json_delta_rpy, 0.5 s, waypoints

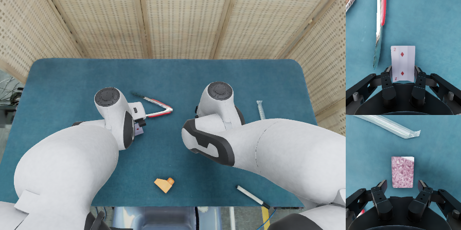R 525 -121 42, 0 -1 -100, -92 -39 1, 72. L 487 192 35, -1 0 -100, -91 -41 0, 49. Camera 248 2 856, 37 1 -93, 6 -100 2

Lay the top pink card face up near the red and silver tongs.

{"right": {"position": {"x": -0.1, "y": -0.7, "z": -2.1}, "rotation": {"roll": 0.5, "pitch": 0.1, "yaw": -0.2}}, "left": {"position": {"x": 1.4, "y": 3.9, "z": -13.5}, "rotation": {"roll": -0.2, "pitch": -0.1, "yaw": -1.4}, "grip": 0.57}}
